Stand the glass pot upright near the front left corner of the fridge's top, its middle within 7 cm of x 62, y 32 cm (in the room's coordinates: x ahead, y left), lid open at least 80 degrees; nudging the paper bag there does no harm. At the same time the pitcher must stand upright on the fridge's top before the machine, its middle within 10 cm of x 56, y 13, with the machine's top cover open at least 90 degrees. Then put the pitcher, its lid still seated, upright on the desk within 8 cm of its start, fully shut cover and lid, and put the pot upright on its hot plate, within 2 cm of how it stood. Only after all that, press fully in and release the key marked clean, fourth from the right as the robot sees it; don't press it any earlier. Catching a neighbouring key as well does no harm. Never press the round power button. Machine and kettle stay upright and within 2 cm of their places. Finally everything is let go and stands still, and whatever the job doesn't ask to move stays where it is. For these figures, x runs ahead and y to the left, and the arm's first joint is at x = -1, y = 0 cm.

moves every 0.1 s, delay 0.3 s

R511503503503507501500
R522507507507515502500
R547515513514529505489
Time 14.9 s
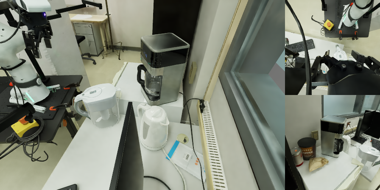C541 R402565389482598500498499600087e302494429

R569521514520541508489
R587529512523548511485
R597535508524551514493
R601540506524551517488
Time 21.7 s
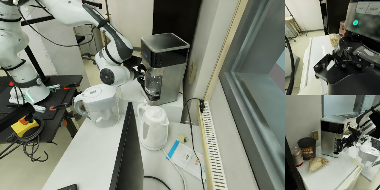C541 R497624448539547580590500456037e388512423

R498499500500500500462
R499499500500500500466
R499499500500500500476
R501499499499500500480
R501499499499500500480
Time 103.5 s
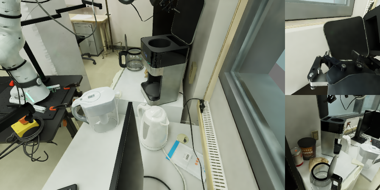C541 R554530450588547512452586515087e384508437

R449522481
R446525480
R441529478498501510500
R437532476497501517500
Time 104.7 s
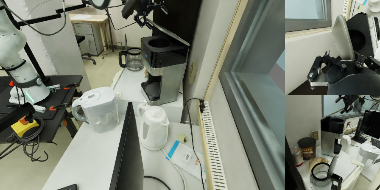C541 R521553438573567509432572513087e359494431

R467499487
R478495491
R487495493
R492498494
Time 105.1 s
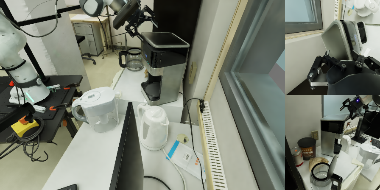C541 R509560434570571509428569512087e354492431

R495499494
R496499495
R497499496
R497498497
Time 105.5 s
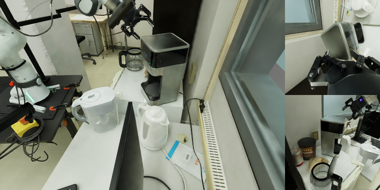C541 R507559434570571509429569512087e350491430

R498498499
R499498501
R500499502
R501500503
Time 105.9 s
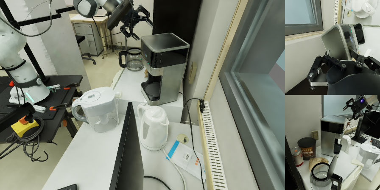C541 R506559432572569508430571512087e350491430

R501501502
hold
hold
hold
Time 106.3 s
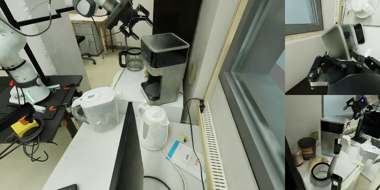C541 R506559433572569509430571512087e349491430

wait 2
R493499502506503505500
R483498504511506509500
R465497509521513518494
R449493514529518525494
R440492516534523530492
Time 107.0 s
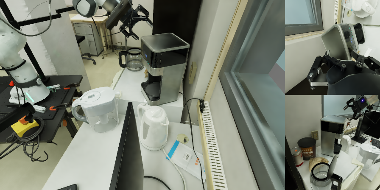C541 R504560433569571510428567519086e347490430

R437492517535526532500
R440498517534530533492
R445503518532532534500
R451510520530534534493
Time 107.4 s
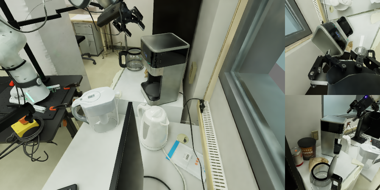C541 R491559438554582521421539548076e341489429

R455514522528535535500
R459518524526537535492
R460520525524538535500
R463523527522539535493
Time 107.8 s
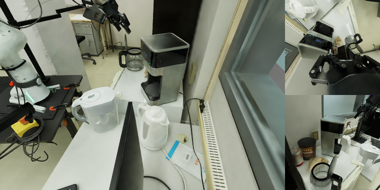C541 R476561445535587536437494577068e335489428

R465525529521539535500
R468526531519540535493
R470528532518541536500
R473529534517541536493
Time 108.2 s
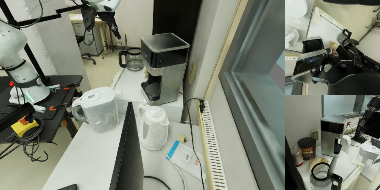C541 R467568454522585547478457588060e334489428

R476530535517542536500
R480532537516542536494
R484533538515543536500
R489535539513544535494
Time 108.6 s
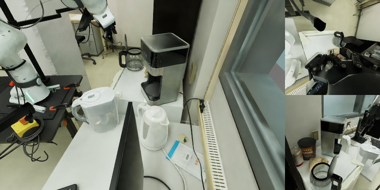C541 R459577466514581557530442576053e335489429

R492536541512544535500
R493535544512544535494
R495534547512544535500
R496533548512544534494
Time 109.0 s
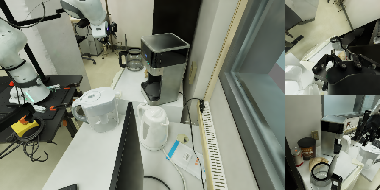C541 R454587480514575565580453538046e337489431

R497533550512544534500
R502534552511538530495
R506536554509533526500
R510532546506521518500
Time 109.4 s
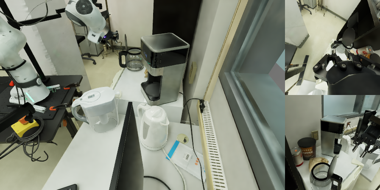C541 R453595492518572567597477498039e341489434

R514527539503512511500
R516516525502506506500
R515507516502504504500
R513501510502503503500
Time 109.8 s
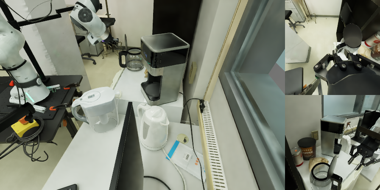C541 R452605505522571567596496473038e347491437

R510498508502502502500
R508497507502502502500
R507498506
R505499506
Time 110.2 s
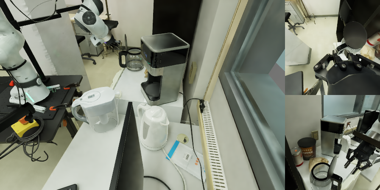C541 R454608508522571567596498471038e351492439

R503500504
R502501502
hold
hold
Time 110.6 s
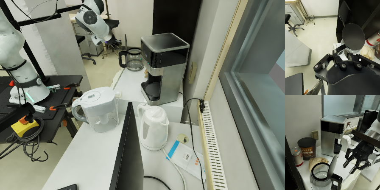C541 R455607509522571567595500469038e352492439

hold
hold
R498499500
R498499500
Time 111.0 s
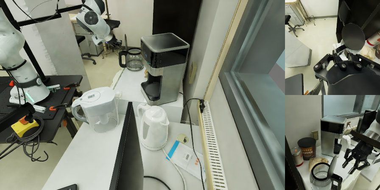C541 R456607509522571567595501469038e353492440

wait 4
R504503506
R510507513
R521509518
R531511520
R539512518
R543513516
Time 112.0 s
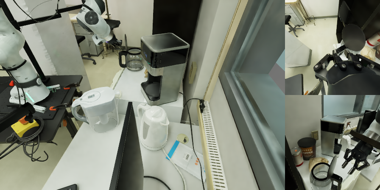C541 R457607511521570568595501470038e355493440

R540512513
R537511510497502500500
R529509506497502500500
R523508503
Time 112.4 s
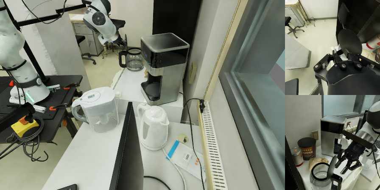C541 R466608516521569569595501470038e363496442

R507508493501498499500
R493509484504494498500
R478511472509489497500
R465512463513485497500
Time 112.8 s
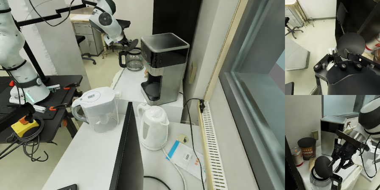C541 R472609518522569569595501469038e368499442

R462520459516478497500
R462525461517473497500
R474536476516468498500
R486550490513464499500
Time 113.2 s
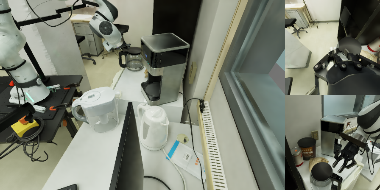C541 R465614510513561578598502482038e371500438

R495549507508472500500
R501544519505481500500
R502531518502489500500
R500517513500493500500
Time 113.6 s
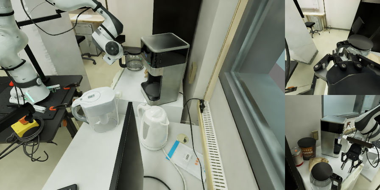C541 R458622503489549587599500512038e379505433

R499507506499495500500
R498502502499496500500
R497502500499496500500
R496503499499496500500
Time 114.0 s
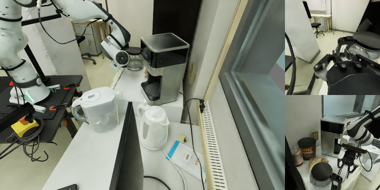C541 R459630508484546587598500518038e389513434

R496504499499497500500
R498504499
R499504500
R500503500
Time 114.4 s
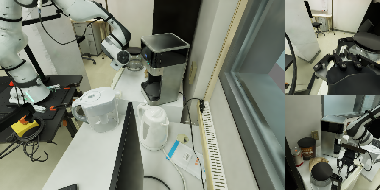C541 R459629508482546587598500521038e389513434

hold
hold
hold
hold
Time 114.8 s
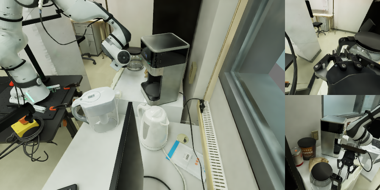C541 R458630508481547586598500522038e389513434

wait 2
R499503507502500501500
R499508513505499501500
R498511520505499501500
R498514526505500501500
R499513527504501500500
R500510526503502500500
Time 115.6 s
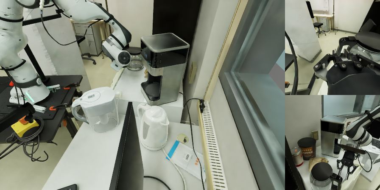C541 R457632510478545587597501524038e391515435

R503506519502503499500
R506503512501503498500
R507501507501504498500
R508501504500504498500
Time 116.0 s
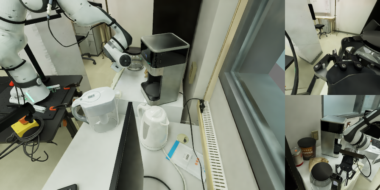C541 R455635516476542587597502526038e393518437

R507501504500504498500
R507501504500504498500
R505501504500503498500
R502501502
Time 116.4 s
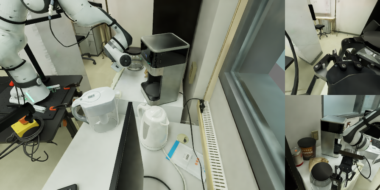C541 R456635516476542588597502525038e394518437

hold
hold
R499500498
R499499498
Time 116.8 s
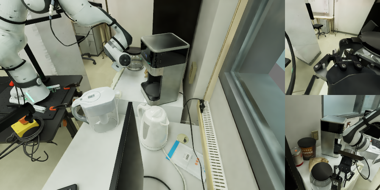C541 R457635518479543588597500523038e393518437

R499499499
hold
hold
hold
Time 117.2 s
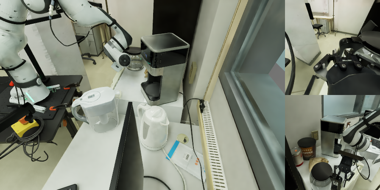C541 R457635517480543588597500522038e394518437

R499499500500500500462
R499499500500500500462
R499499499500500500466
R499499499500500500476
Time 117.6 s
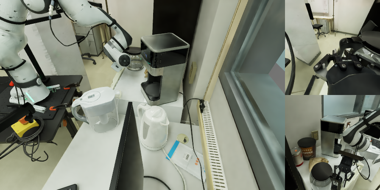C541 R457635517480542588597500523034e394518437

R500499500500500500480
R500498500500500500480
R500498500500500500480
R500498500
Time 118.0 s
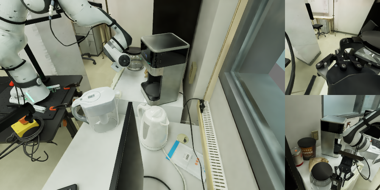C541 R457636517480542588597500523019e393518437

R500498500
R500498500
R500498500
R500487500
R500476500
R498464487500503500490
R495454475500505500490
R490457453501510500490
R485464435501514500490
R480472423501516501490
R477477418502517500490
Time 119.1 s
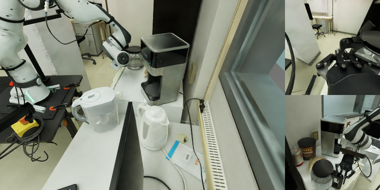C541 R457629513483543589598500518019e389513434

R476478420503517499490
R476477423503516498490
R478475428503515498490
R480474431504515498490
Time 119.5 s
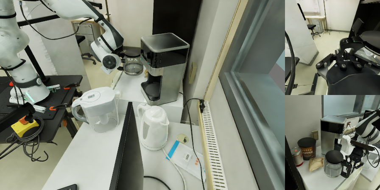C541 R452627484501545589600502498019e377503427

R485474446504512497490
R488475459504510497490
R493478479504505497490
R497480494504502497490
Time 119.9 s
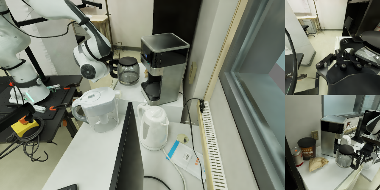C541 R447626464514546588599502483019e370499423

R500481503504499497490
R502482506503499497490
R503483505503499497490
R503483505503499497490
